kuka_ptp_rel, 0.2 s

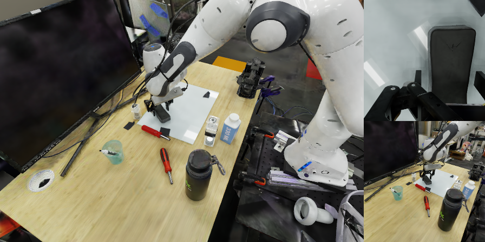R joints 8 42 -11 -102 12 143 25, 650 -17 24, -1 1 -100, 59 81 0, 71. Camera 270 560 717, 28 -61 -74, -91 -41 0

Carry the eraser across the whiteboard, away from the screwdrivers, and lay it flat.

GRIP(70.9)
